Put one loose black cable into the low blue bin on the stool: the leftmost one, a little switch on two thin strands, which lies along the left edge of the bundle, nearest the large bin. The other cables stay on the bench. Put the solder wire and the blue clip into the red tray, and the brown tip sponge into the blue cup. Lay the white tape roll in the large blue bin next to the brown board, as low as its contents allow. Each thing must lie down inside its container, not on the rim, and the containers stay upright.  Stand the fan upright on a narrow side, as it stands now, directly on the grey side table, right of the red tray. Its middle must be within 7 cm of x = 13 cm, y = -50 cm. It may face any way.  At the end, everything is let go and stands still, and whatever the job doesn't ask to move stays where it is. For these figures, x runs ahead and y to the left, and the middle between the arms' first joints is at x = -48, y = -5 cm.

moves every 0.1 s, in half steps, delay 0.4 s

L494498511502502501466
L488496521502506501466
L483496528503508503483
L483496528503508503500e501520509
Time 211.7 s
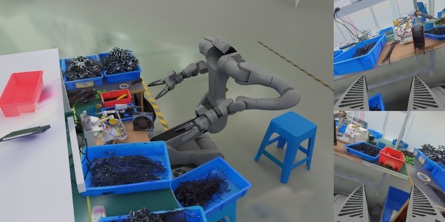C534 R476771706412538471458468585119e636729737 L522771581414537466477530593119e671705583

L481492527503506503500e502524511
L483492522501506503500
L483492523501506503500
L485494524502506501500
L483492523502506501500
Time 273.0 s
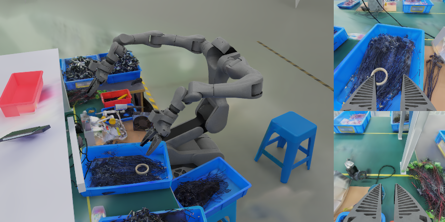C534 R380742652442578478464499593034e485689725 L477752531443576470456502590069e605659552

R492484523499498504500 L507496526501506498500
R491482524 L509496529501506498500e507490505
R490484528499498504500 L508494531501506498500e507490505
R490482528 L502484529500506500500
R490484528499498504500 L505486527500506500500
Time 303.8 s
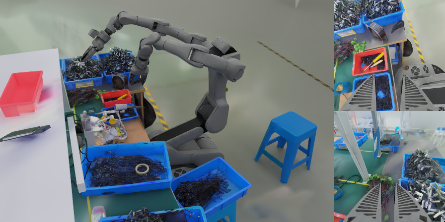C534 R360715720433564462450499587034e493680758 L455731665475589538596520517071e548640592

L512496473497512501500
L509498482497508501500
L508498484497508501500
L510500478495510502500
L510498472495510502500
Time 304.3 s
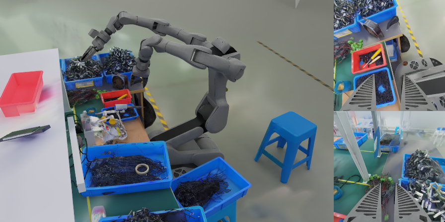C534 R360715720433564462450499587034e493680758 L458732658477590537597522508071e550639588

L512498473497510503500
L512498473497510501500
L513500477496510500500
L511500476495510502500
L512500474497510503500
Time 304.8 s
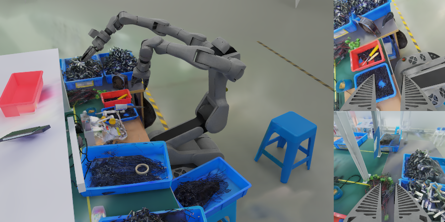C534 R360715720433564462450499587034e493680758 L460731653478591535597524500071e553639585

L512498473497510501500
L513500471496510500500
L512500473495510502500
L510500484497508501500
L511498483497508501500
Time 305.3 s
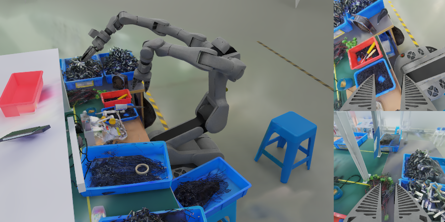C534 R360715720433564462450499587034e493680758 L462732646479592534596525492071e556639582

L511500476497510503500
L513500471497510503500
L515502471496510500500
L512500474496510500500e513488500
L512500474495510502500e515488501
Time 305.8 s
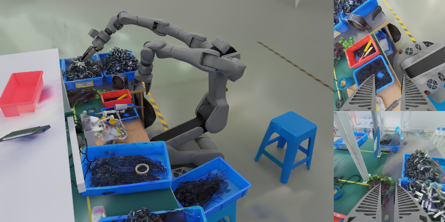C534 R360715720433564462450499587034e493680758 L464732640480592532595526484071e558639579

L509494476497512503500
L510500474497512503500
L510504472495512502500
L512504474496510500500e511490500
L512504474496510500500e509488503
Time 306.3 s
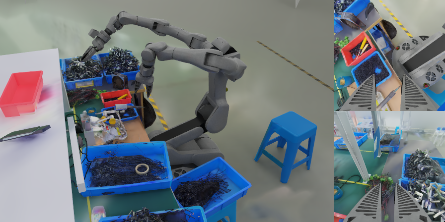C534 R360715720433564462450499587034e493680758 L467732633481593530593527475071e561638577

L506498477497512503500
L507500475497512503500
L511504470496512500500
L508504477496510500500e506490507
L508506479496510500500e504488508
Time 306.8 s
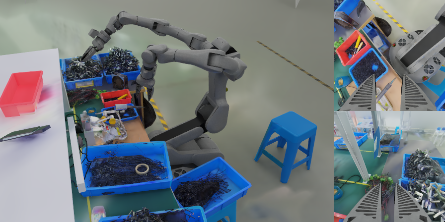C534 R360715720433564462450499587034e493680758 L469733627482594528590527466071e564638575

L505500481497512503500
L506504472495512502500
L509508469496512500500
L508508479496510499500e498490510
L506512479496510499500e497488514
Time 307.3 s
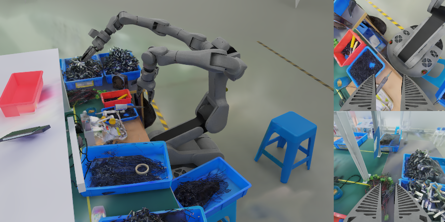C534 R360715720433564462450499587034e493680758 L470735621483595526586527457071e565637575

L502504482495514502500
L505508476495514502500
L506512472496514500500
L506512479496510499500e493494512
L505514481496510499500e489490517
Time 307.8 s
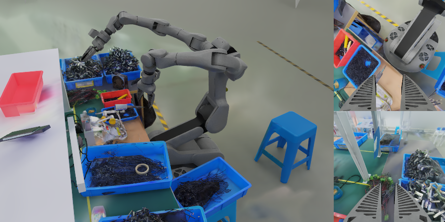C534 R360715720433564462450499587034e493680758 L471737614485596524581526448071e565637575

L500508483496514500500
L499512478496516500500
L503520475494516500500
L504516482496512499500e487496517
L503516486496512499500e483494522
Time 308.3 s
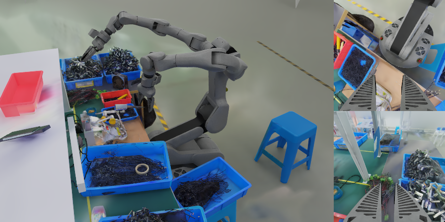C534 R360715720433564462450499587034e493680758 L472740609486597522576524439071e563637576

L497512486494514500500
L496518482494514500500
L501524481494514498500
L499524487494514498500
L496524488494514498500e473508522
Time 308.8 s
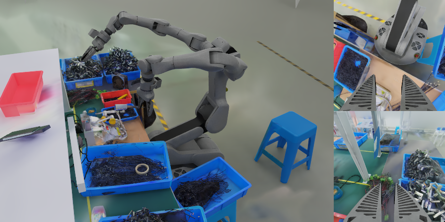C534 R360715720433564462450499587034e493680758 L472743604489598519568522430071e560638579

L496526488496516499500e469508525
L497522486494514498500
L496522488494514498500
L496526488495514496500
L495528492495514496500
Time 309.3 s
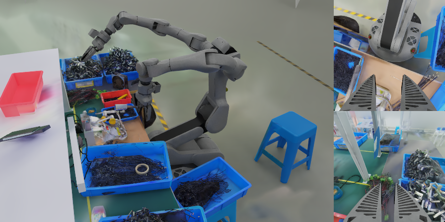C534 R360715720433564462450499587034e493680758 L470749599491598515560518422071e554641581

L495528490495512496500
L495526492497512497500
L495526492494514498500
L495528492494514498500e473520522
L496526494497512497500e473520522
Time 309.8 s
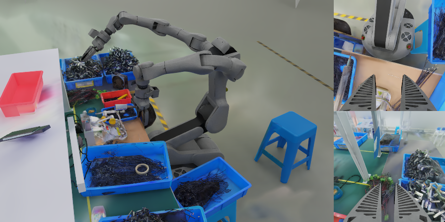C534 R360715720433564462450499587034e493680758 L469755596494599511551513415071e548645584

L498524489495512496500
L497522490495512496500
L496520494496510499500
L498520495496510499500
L499512497499508497500
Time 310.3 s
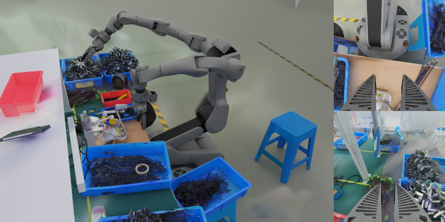C534 R360715720433564462450499587034e493680758 L466761593497600508543509410071e542650588

L500512500499506497500
L499512497498506499500
L499512497498508499500
L499510497499506497500
L501510498499506497500
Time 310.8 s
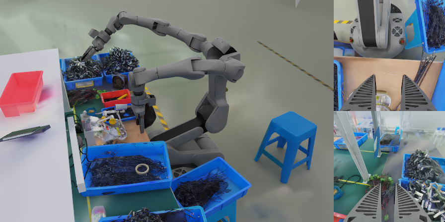C534 R360715720433564462450499587034e493680758 L465765591498600505536505407071e538655590

L500510500499506497500
L500508500
L501508498498504499500e498510495
L501508496498506499500e498510495
L502512494
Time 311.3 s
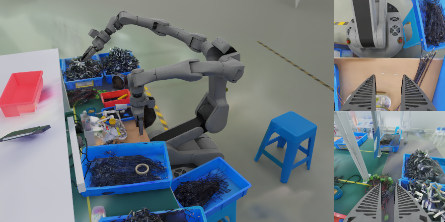C534 R360715720433564462450499587034e493680758 L464767590499600504532504405071e536659592

L502510494499504497500
L501508498498506499500
L499510497496506499500
L500510500499506497500
L501508498499506497500
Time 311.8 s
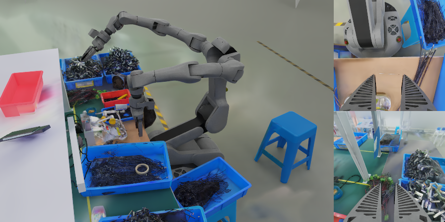C534 R360715720433564462450499587034e493680758 L464769589500600503529503404071e534661592

L503506499
hold
hold
hold
hold
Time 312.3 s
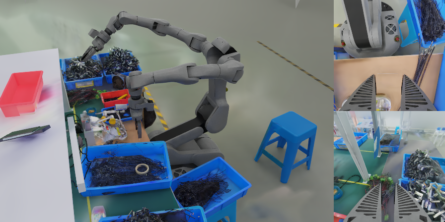C534 R360715720433564462450499587034e493680758 L463771588501600501526501403071e532665595

hold
hold
L502494501500484500500
L504488500501470498500
L503480492500462500500
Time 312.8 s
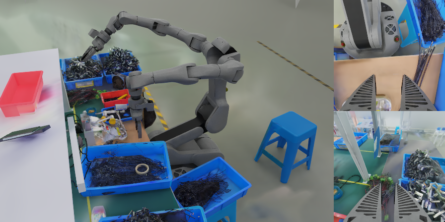C534 R360715720433564462450499587034e493680758 L463771588501600501525501403071e532664595

L503480492500462500500
L503480492501460498460
L505482493501460498460
L505484493501462498460
L505482493503462499483e515464506
L505482493502460501492e516464510
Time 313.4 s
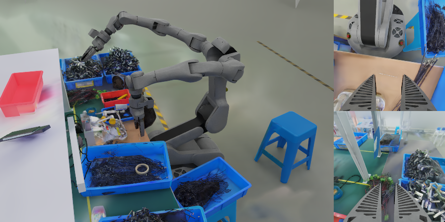C534 R360715720433564462450499587034e493680758 L465769589502600503549501413062e536659592

L501476498500462500500
L502478501500462500500
L507484494501462498500
L507482494502460501500
L507482492502460501500
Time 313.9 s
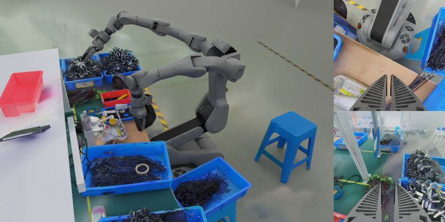C534 R360715720433564462450499587034e493680758 L466766588502600506575502434010e539652591

L507480494502460501500
L504482495503462499500e514474509
L507484494503462499500e514476509
L504482495500462500500
L506482496500460500500
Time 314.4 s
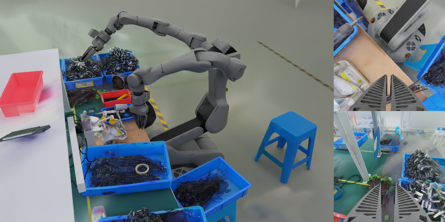C534 R360715720433564462450499587034e493680758 L468762588501600508592503461010e544645591

L507484494502460501500
L508484495502462501500
L509484493502462501500
L509482493502460501500
L509484493502460501500
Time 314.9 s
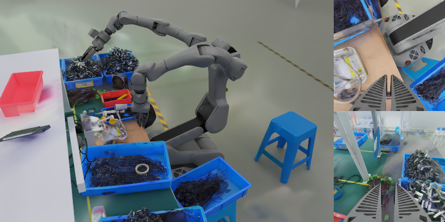C534 R360715720433564462450499587034e493680758 L469758588498599510600503493010e548639593

L509484493502460501500
L509484493502462501500e521486489
L510484491500462500500e521486489
L510484495502460501500
L510486495502460501500
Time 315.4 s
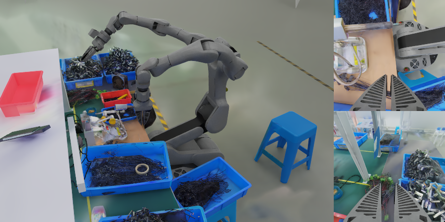C534 R360715720433564462450499587034e493680758 L470754588493599511597504526010e552634594

L510484497502462501500
L500488489502474501500
L489494479503484503500
L481498476503488503500
L483500477504488501500
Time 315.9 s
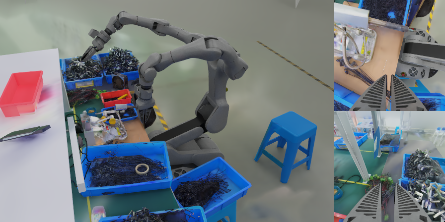C534 R360715720433564462450499587034e493680758 L471751588488599510583504556010e556631593

L486502475504488501500e494516483
L486502475504488501500e495516479
L484502475504488501500
L487502478504490501500
L488502481504490501500
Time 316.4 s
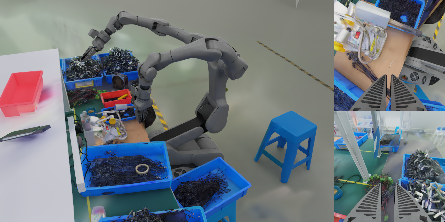C534 R360715720433564462450499587034e493680758 L467749584484598510575505566010e556632592

L486500480503490503500
L484500479505490504500
L482500479505488504500
L482500480504488501500
L482500480504490501500
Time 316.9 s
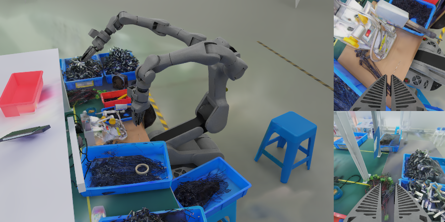C534 R360715720433564462450499587034e493680758 L463748578481597511569506572010e554635589

L482500480504490501500
L485502484504490501500
L487502484503490503500
L485502484503490503500e496512488
L482500479505490504500
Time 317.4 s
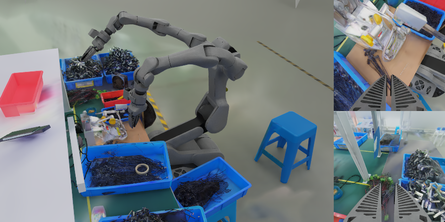C534 R360715720433564462450499587034e493680758 L457748572476596512563506577010e552638587

L484502473503488503500
L486502475503488503500
L484500479504490501500
L482502479504490501500
L485504482503490503500
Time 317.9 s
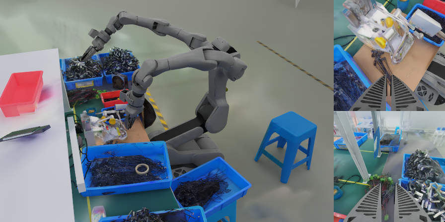C534 R360715720433564462450499587034e493680758 L452747568472595512557507582010e551641586

L492512493502486501500
L495520496502482501500
L496524499501482498500
L501526498501482498500
L500526500500480500500e500510489
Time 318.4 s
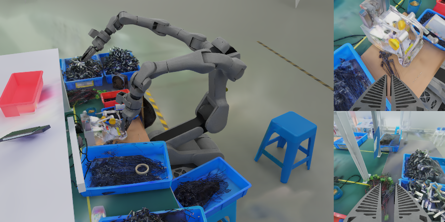C534 R360715720433564462450499587034e493680758 L447747563468594511550507587010e548644585

L502528501503480499500
L505530498503480497500
L501528496501480498500
L500528500500482500500
L500528500501482498500
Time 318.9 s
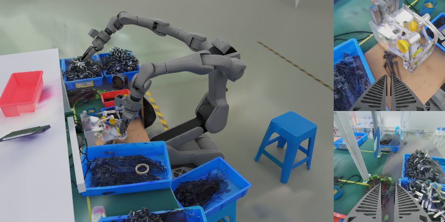C534 R360715720433564462450499587034e493680758 L445751563465593506535508593010e547645585

L503528499501480498500
L500528500501480498500
L502528501501482498500
L501526498501482498500
L502518501501490498500
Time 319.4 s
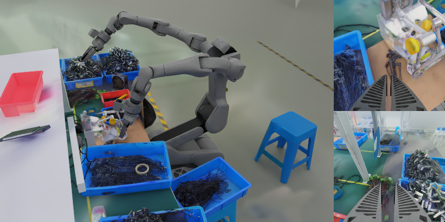C534 R360715720433564462450499587034e493680758 L443757562464593500519508598010e546648584

L504518501501490498500
L501518503502488501500
L502518501501488498500
L499516502501490498500
L500516504500490500500
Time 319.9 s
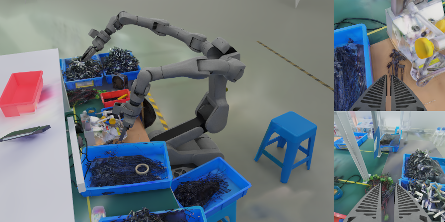C534 R360715720433564462450499587034e493680758 L442762561464593495506508600010e544651584

L503516503502490501500e498508493
L499512502502492501500
L499512502501492498500
L497510503500492500500
L499512504500492500500
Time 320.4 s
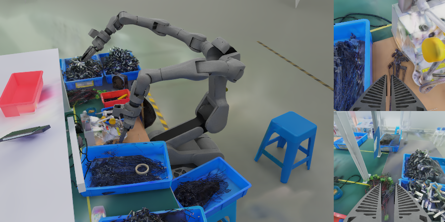C534 R360715720433564462450499587034e493680758 L441765561464593491496508600010e543653584

L499512504502492501500
L499510502503494499500
L499510502502494501500
L500512504500494500500
L499512504500492500500
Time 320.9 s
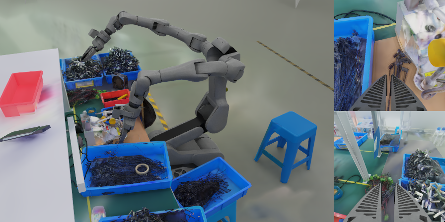C534 R360715720433564462450499587034e493680758 L441768561465593488489508599010e542655584

L499512504501492498500
L499510504503494499500
L500508504e500508494
L503504503
L510506495
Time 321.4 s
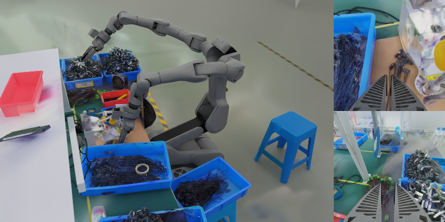C534 R360715720433564462450499587034e493680758 L440770561465593486483508598010e541656584

L508504496
L507504498
L504504500
L503502499
hold
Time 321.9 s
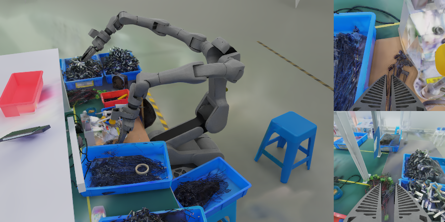C534 R360715720433564462450499587034e493680758 L439770562465593486481507598010e540658584

hold
hold
hold
L498506499
L496510499
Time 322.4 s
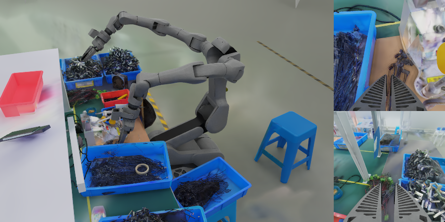C534 R360715720433564462450499587034e493680758 L440771561466593486481507598010e540658584

L494512498
L492510497
L494510498
L494510498
L494508498
L494508498
L496508499
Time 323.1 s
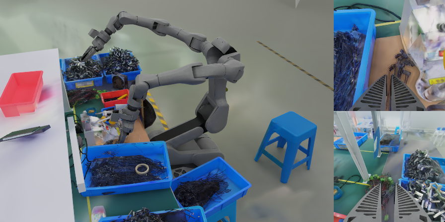C534 R360715720433564462450499587034e493680758 L439773561466593486481507598010e539659585

L498508499
L500510500
L500510500
L498506499
L497504497
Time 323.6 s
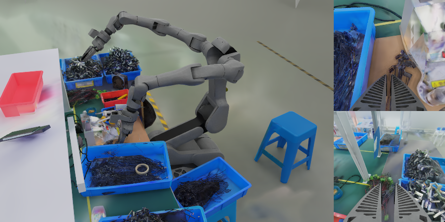C534 R360715720433564462450499587034e493680758 L438775560466593486481507598010e538661586

L497504497
L496504499
L496502499
L496502499
hold
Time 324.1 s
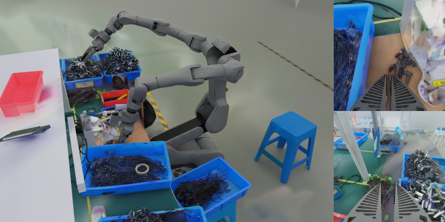C534 R360715720433564462450499587034e493680758 L438777561466593486481507598010e537662586

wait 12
L497502497
L497504497
L497504497
L497502497
L497502497
L497504497
L497504497
L497502497
L497502497
L497504497
L497504497
L497502497
L497502497
L497504497
L497504497
L497502497499498502495
L497502497499498502495
L498502495497500501495
L498498493
L498496493
L498496493
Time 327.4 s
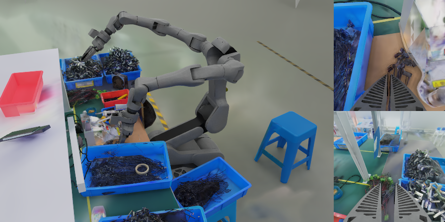C534 R360715720433564462450499587034e493680758 L438777561466593487481507598004e537662586

L498492493499498502509
L498486495
L496474499
L497468501
L499476502
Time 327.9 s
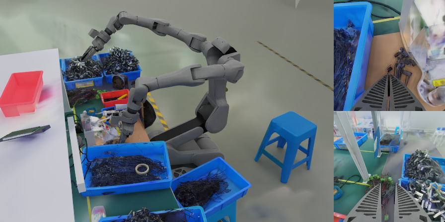C534 R360715720433564462450499587034e493680758 L439777561466593486481508598002e538662585

L499474502
L499470502
L499474504
L497484503
L496492505
